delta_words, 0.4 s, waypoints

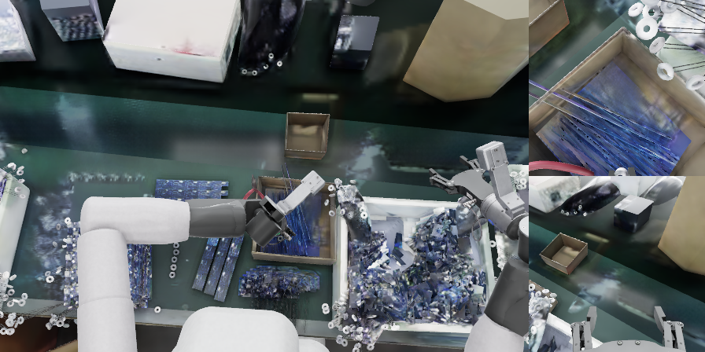R 417 954 384, -28 58 76, 93 -3 37, 70. L 53 1179 305, 19 96 19, 69 1 -73, 15. Camera 1247, 0 93 36, 100 0 0

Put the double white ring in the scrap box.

L right 4 down 24 tipaway 0 open 14
